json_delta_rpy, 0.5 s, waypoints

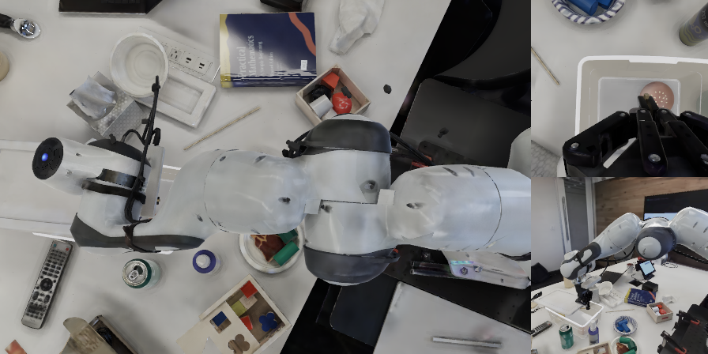R 647 184 140, -29 -7 -95, -26 96 1, 5. Camera 355 257 1264, 7 -19 -98, -93 -38 0

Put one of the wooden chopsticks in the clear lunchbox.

{"arm": {"position": {"x": 1.8, "y": 2.5, "z": -73.0}, "rotation": {"roll": 4.1, "pitch": -15.5, "yaw": -1.7}, "grip": 0.00}}
